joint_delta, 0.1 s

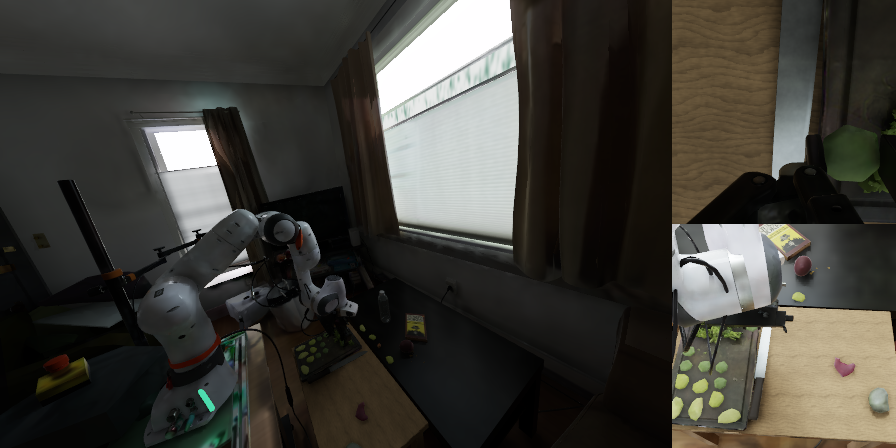R joints 10 56 2 -118 -7 173 17, 492 120 119, -3 0 -100, -2 100 0, 30. Camera 255 -620 885, 37 90 -22, 89 -41 -18

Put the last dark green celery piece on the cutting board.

R610486485444534559583470
